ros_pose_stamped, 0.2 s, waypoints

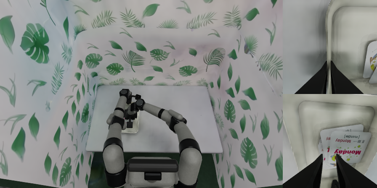R 430 144 63, 2 10 -100, -1 100 10, 26. L 588 168 27, -5 0 -100, -100 6 5, 5. Camera -107 26 1242, 54 2 -84, 1 -100 -2
right_pose: {position: {x: 0.4296, y: 0.1441, z: 0.0629}, orientation: {x: -0.002, y: 0.999, z: 0.049, w: 0.008}}
right_gripper: {position: 0.0257}
left_pose: {position: {x: 0.5881, y: 0.1682, z: 0.0272}, orientation: {x: 0.685, y: -0.729, z: -0.017, w: 0.020}}
left_gripper: {position: 0.0054}

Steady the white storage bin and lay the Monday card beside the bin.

right_pose: {position: {x: 0.4274, y: 0.1463, z: 0.0557}, orientation: {x: -0.010, y: 0.999, z: 0.043, w: 0.006}}
right_gripper: {position: 0.0270}
left_pose: {position: {x: 0.5899, y: 0.1664, z: 0.0297}, orientation: {x: 0.682, y: -0.731, z: -0.015, w: 0.019}}
left_gripper: {position: 0.0000}
